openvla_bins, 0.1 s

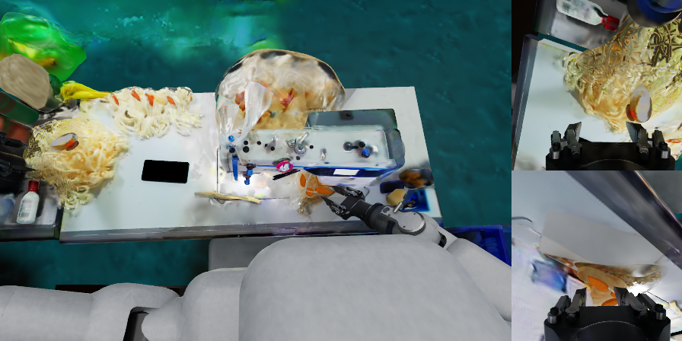R 222 70 925, -50 -28 82, -70 68 -20, 38. L -590 -31 775, 32 15 94, -37 -89 26, 64. Camera 945, 0 -28 -96

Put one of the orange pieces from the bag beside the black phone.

126 128 133 128 128 128 100 128 128 128 128 128 128 187
